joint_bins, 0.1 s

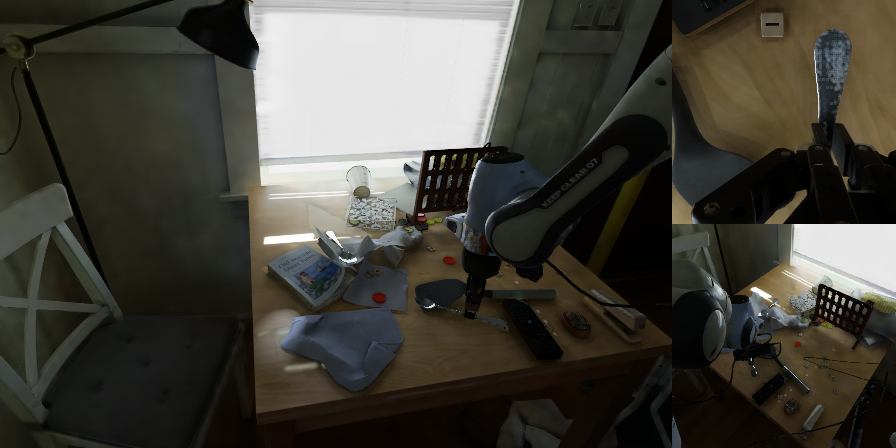R joints -7 18 2 -136 -4 151 -23, 491 -43 60, -5 -1 -100, -38 92 1, 12. Camera 282 607 646, 58 -62 -53, -72 -70 3

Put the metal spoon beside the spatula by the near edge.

128 129 129 125 127 133 128 0
